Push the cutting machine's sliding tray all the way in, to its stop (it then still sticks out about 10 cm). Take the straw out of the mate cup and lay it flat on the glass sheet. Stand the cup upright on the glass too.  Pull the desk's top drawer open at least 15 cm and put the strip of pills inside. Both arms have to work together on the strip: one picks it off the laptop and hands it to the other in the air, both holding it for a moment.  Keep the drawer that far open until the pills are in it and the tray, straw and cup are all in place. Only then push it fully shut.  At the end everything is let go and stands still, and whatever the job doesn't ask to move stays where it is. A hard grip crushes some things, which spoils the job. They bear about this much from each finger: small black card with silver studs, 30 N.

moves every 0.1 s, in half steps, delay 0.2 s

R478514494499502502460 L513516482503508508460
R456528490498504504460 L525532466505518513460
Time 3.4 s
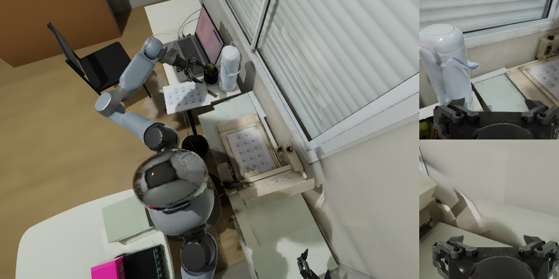C572 R620733197559557557569500428103e487695127 L500736422581557489488499401104e390709357

R422550482496508505460 L544554437508530521460
R400564481495508506476e396460519 L551570422510536529460e520430552
R383572480496508509488e387442528 L561580414513542533460e537418571
R378576477493508510500 L559590413511546536460
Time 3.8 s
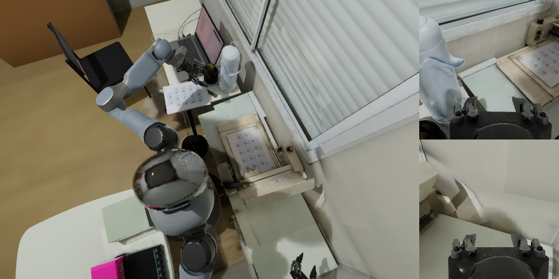C572 R607742193561560552565500424055e474693130 L508746412569569480470502405050e394703364

R376578476493510510500 L560598420508530526465
R379576480494510508500 L565600429504514511479
R379576489494512508500e403456564 L558608435499506506494
R378578495495512511500e412458569 L559606442
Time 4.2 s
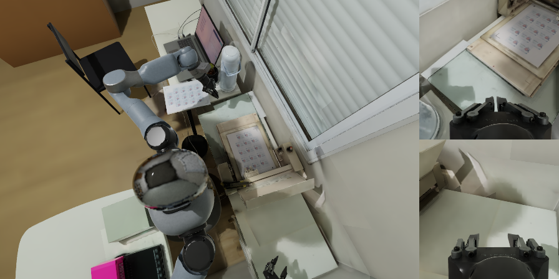C572 R580760187561567543559499419051e449683141 L523768396551582472450501413000e406692378

R378580515503512512500 L548594454
R384580524508516515500 L538582463
R388580544516516519500 L526560477
R393578557518518518500e454500554 L518544482
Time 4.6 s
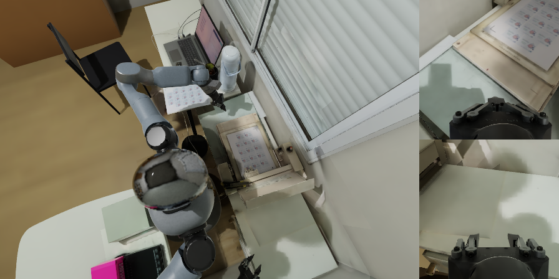C572 R555777189558571539550506414051e434678154 L534786387550582471449500414000e415688385

R399582562518518518500e462508546 L510522494
R406580570520518518500 L499508497
R435590580514514513500
R463596586509510509500
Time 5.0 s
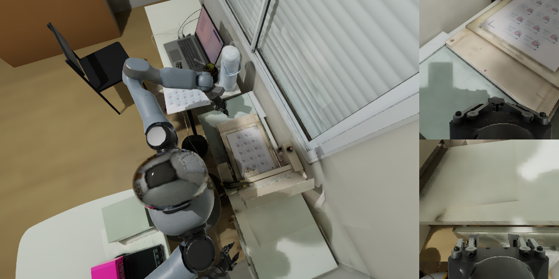C572 R536794202554574541538522410051e428682160 L536790386549582471449500414000e420687388

R492584585507504503500e525584472
R507576574e534584465
R509556555
R505540540
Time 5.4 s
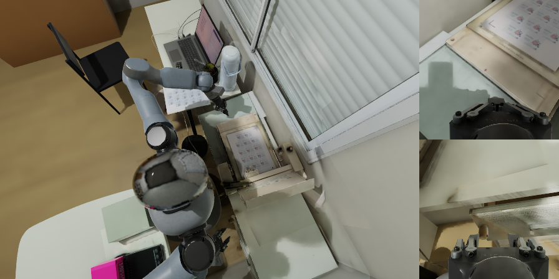C572 R534810218554574541535525410051e429694160 L536790386549582471449500414000e420687388

R505522518
R501508507e508508493
Re506498492
hold
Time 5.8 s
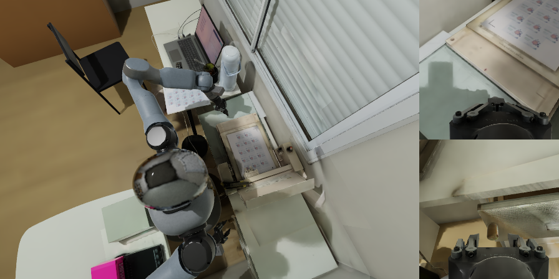C572 R535814221554574541535526410051e431701159 L536790386549582471449500414000e420687388

hold
hold
R509514509 L506510487
R519530516 L509520476
R527538522 L510522465
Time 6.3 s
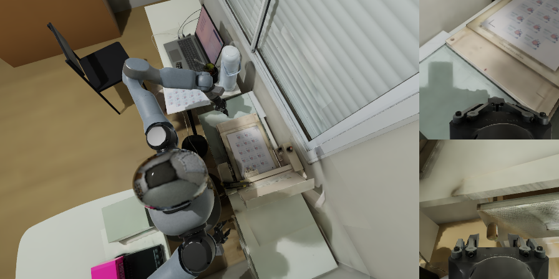C572 R536816222553574542535526410051e433705158 L536791385550582471450500413000e421686389

R529540523e529560494 L510518465
R525534521e530550492 L511508459
R521528517 L513502455
R511516510499500502460 L520498436
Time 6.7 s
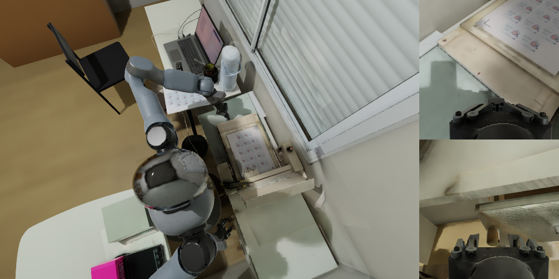C572 R541823227553574542535526410051e436713158 L539794378549582472450500413000e424686390

R504504502500500500460 L524498418
R502500501500500500461 L524496409
R501500503500500500476 L525496410
R501498503500500500476 L525498412
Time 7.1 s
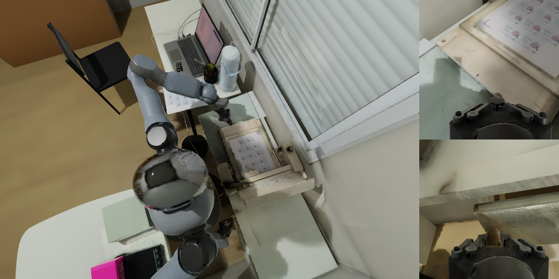C572 R542825227553574541535525410025e438716158 L543794367550582473451501413000e429685392

R501498503500500500476e509498491 L523498411
R475498492e499474488 L520498416
R448500484 L519498418
R418500472 L512498437
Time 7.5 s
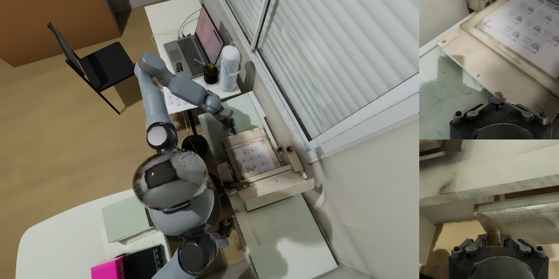C572 R541825227553574541534525410025e437713157 L548794352550582472451501413000e437683395

R403500467 L506496454
R393500464 L507498468
R395500465 L508498469
R400500468 L506496478
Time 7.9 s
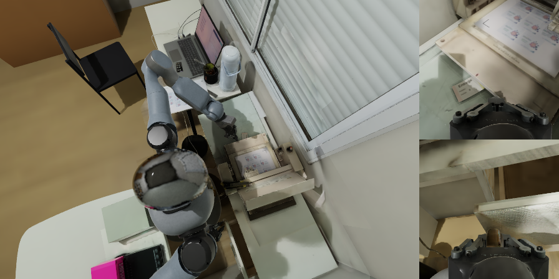C572 R520825219554574541535525410025e433699157 L551795342549582472450500413000e444683397

R404500469e496442494 L502496487
R425500475e503458490 L501496494
R442500483 L501496494
R470500492 L501496494
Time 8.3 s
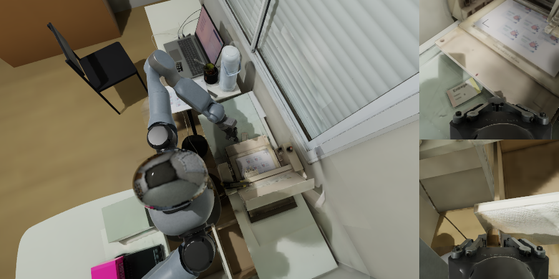C572 R505825214554574541534525409025e431690157 L551795341549582472450500413000e446683397

R486500498 L501496494
R495500502 L501498494
R496500503 L501498494
R496500503 L501498494
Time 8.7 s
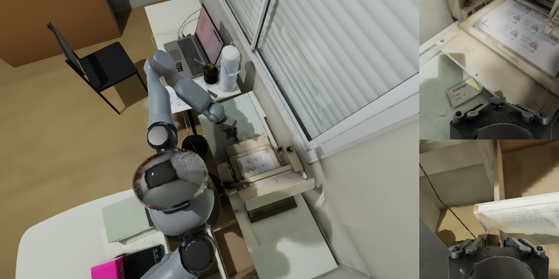C572 R502825213553574541535525410026e431687157 L550794341549582471449499414000e441683396

R496498503 L501498494
R496500503 L501498494
R496500503 L501498494
L501498494
L501498494
L501498494
L501498494
L501498494
R497500501500500500526 L494482517
R497498501500500500526 L486466538
R498500499500500500522 L469448574501496498535
R508500493499500497507e510502489 L450438591503492499535
R492478480e511470486 L435434598503488499527
R470454470 L430430595503488499509
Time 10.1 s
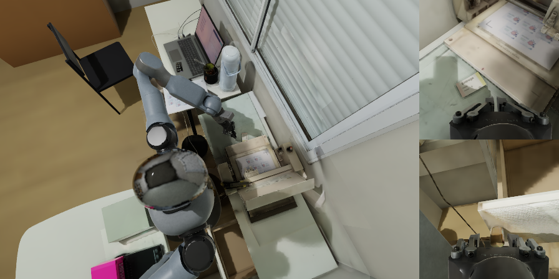C572 R501824213553574541535526410049e431685156 L543785352548583471450499413026e426686390

R462450468 L426432600502486501500
R469456472 L426432600502486501500
R485474484 L426440609502484501500
R496492494 L425448615502484501500e450480452
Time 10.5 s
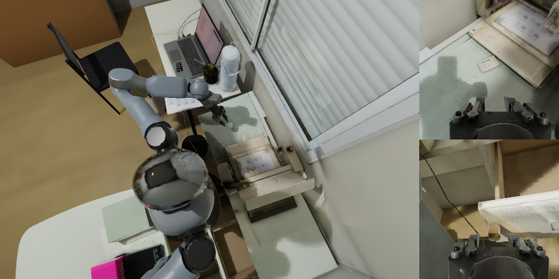C572 R494815208553574541535526410050e432676155 L525769372550583475457498410034e401691374

R504498500 L430456624502486501500e468468469
L431462629501486503500
L436470638503486504500
L442476643503486504500
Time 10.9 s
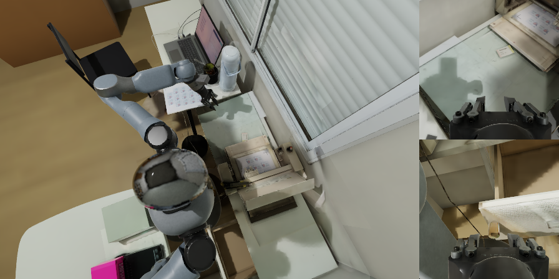C572 R494814208553574542535526410050e433673155 L511759394551583478464498407034e395689368

L448484646501486503500
L451488649501486503500
L450490651501486503500e537476538
L451490652502486501500e544476543
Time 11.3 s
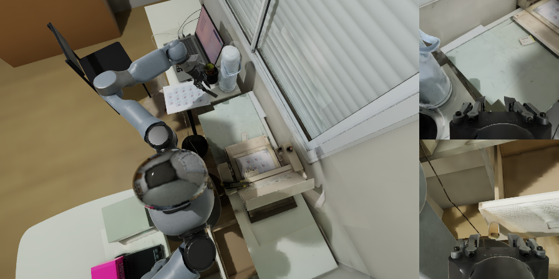C572 R494814208553574541535525410050e433673155 L502755421551584482469498405034e399687373

L448492650501486503500
L448492650501486503500
L450492647501486503500
L447496643501484503500
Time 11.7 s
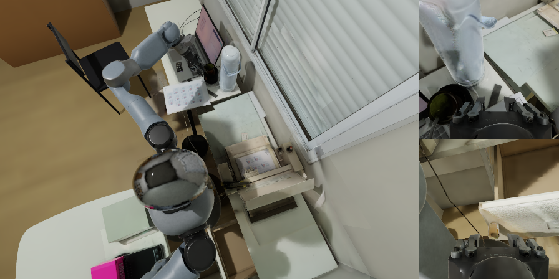C572 R494814208553574541535525410050e433674155 L494753449552584485474498403034e411685382

L452518623501488503500
L457540604499490502500
L463544573499492502500
L462538557501492503500
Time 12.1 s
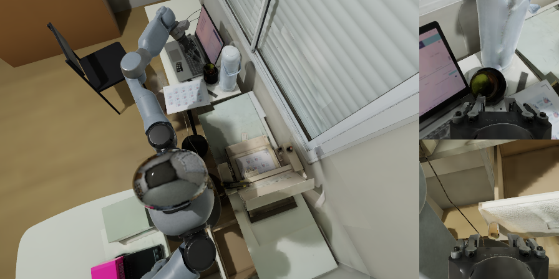C572 R494814208553574541535525410050e433674155 L489755468552584486476498403034e425685390

L471522533501494503500
L481508516500496504500
L492498507
L497498505
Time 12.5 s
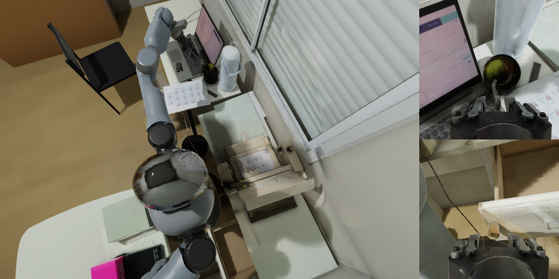C572 R494814208553574541535525410050e433674155 L485760474552585488480499402034e435685394

L497498505
L497498505
L497500505
hold
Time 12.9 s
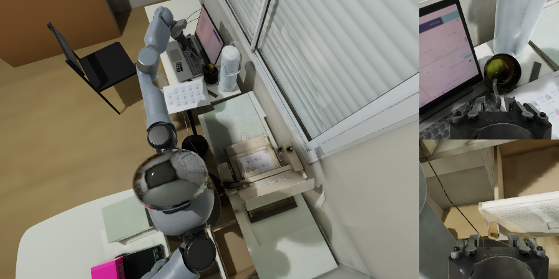C572 R494814208553574541535525410050e433674155 L485760475552585488480499402034e436684395

Le492506498
Le490506497
Le490506497
Le490506497
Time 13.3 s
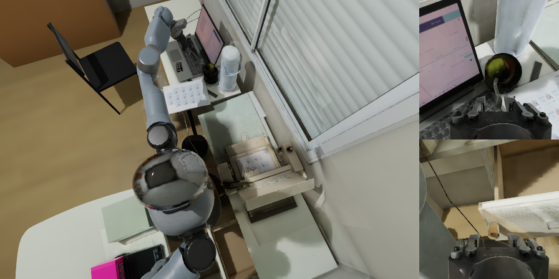C572 R494814208553574541535525410050e433674155 L485760475552585488480499402034e436684395

L509516495500498500500
L518534491500494500500
L521542484
L524544483
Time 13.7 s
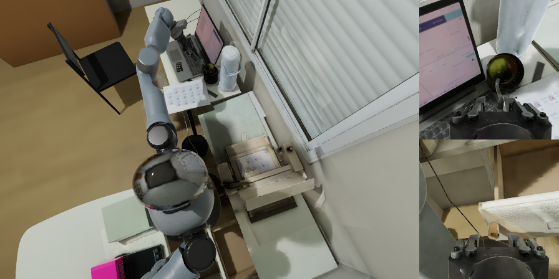C572 R494814208553574541535525410050e433674155 L487764475552585491483500401034e435684394

L519540487
L514534489
L505520494499500502466
L500508496499500502466
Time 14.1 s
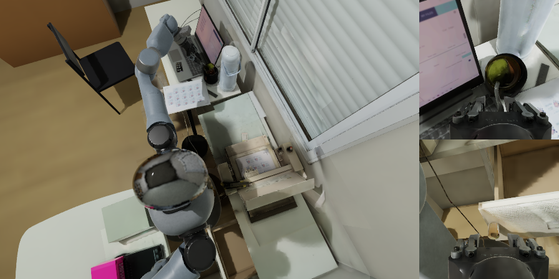C572 R494814208553574541535525410050e433674155 L491770473552585490483499401034e434684394

L499504497499500502477
L498502499500500500495
L496502498500500500495
L498502499500500500495
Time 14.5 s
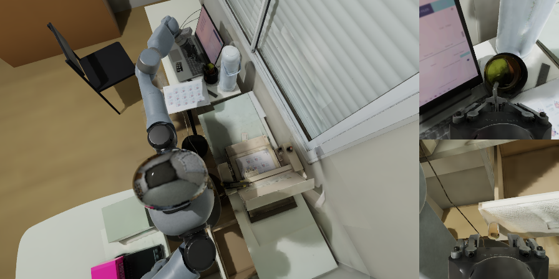C572 R494814208553574541535525410050e433674155 L491771473552585490483499401006e435685394

hold
hold
L498498499502500505495
L498494499504500511495
L497484501505500509495
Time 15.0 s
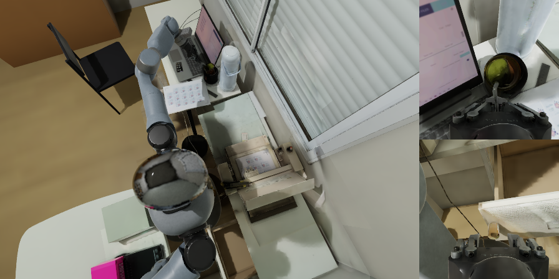C572 R494814208553574541535525410050e433674155 L491771473551586491483499401006e434684394

L494478504505500504495
L488466507
L484458510
L482454514
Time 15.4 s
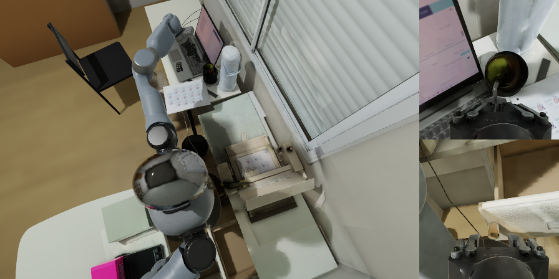C572 R494814208553574541535525410050e433674155 L488766473546589493483501401006e431684393

L483454516
L486458515
L488462512
L494476508
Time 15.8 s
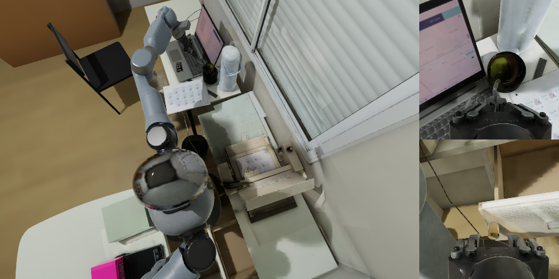C572 R494814208553574541535525410050e433674155 L484758476546589493483501401006e431684393

L500488504
L504494500
L504496500
L503496499
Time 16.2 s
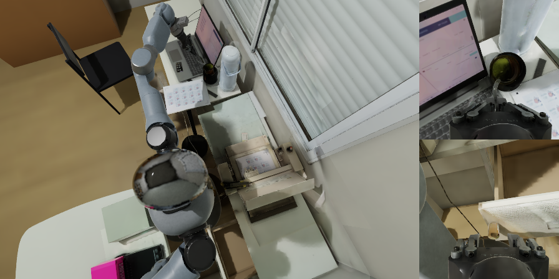C572 R494814208553574541535525410050e433674155 L484756477546588493484501401006e432684393

hold
hold
hold
hold
L491492473499496493495
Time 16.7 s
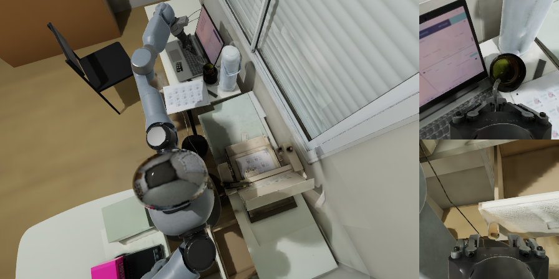C572 R494814208553574541535525410050e433674155 L484756477547588493483501401006e427686391

L479484448499494484495
L497488419501494479495
L528492400502494477495
L552502374501496474495
L562510361500496473495e400540399
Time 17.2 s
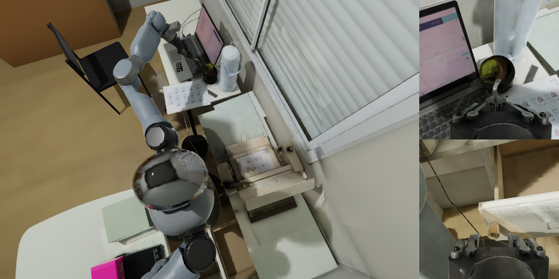C572 R494814208553574541535525410050e433674155 L482755460560580498493503400006e405694376

L572520355500496473495e418540398
L574526356500494473495
L584534363500494473495
L596538373500494473495
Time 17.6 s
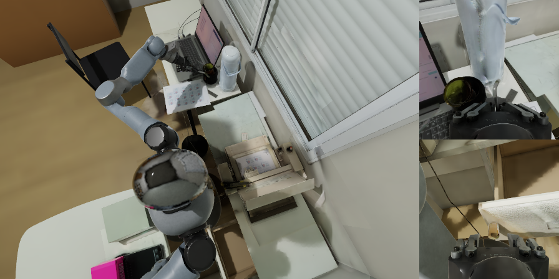C572 R494814208553574541535525410050e433674155 L493758437574568503501504400006e391704359

L606546389499494475495
L613552403500494478495
L618554412500496478495
L617558418498496477495
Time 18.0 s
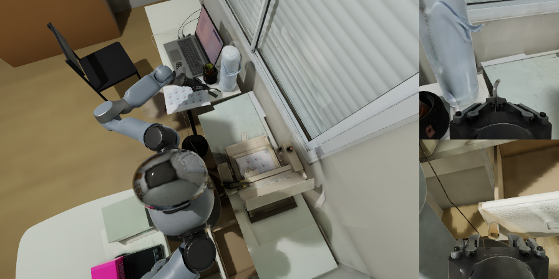C572 R494814208553574541535525410050e433674155 L516770414585552509509503400006e388720344

L613560426498494477495
L611560427499492479495
L592554438500494482495
L575546450499496484495
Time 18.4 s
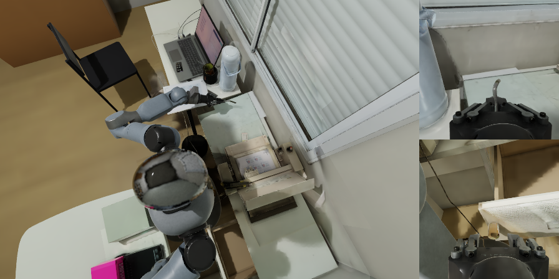C572 R494814208553574541535525410050e433674155 L538782400591538514515502401006e395734340

L540554477499496493495
L516562490
L501552503
L499542502
